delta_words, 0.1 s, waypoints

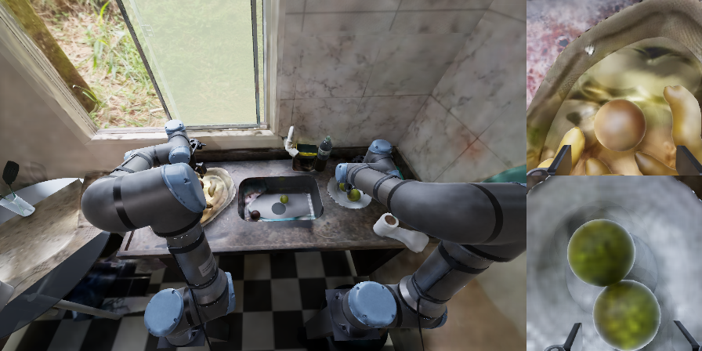R 458 871 611, 1 100 0, 100 -1 3, 79. L -358 824 685, 0 100 0, 97 0 -22, 88. Camera 1060, -1 77 64, 100 1 0

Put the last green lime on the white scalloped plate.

R left 67 up 42 near 8 tipaway 11 close 1 L up 1 tipaway 0
